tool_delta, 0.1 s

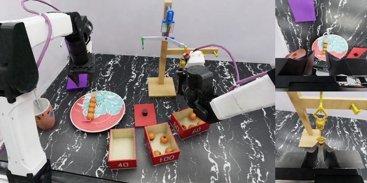R 168 449 541, -1 19 98, 100 -2 2, 16. L -220 440 534, -9 97 23, 99 8 9, 41. Camera 552, -1 68 73, 100 2 0

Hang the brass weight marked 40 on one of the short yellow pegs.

R505499496499503502484 L502526523497475502501
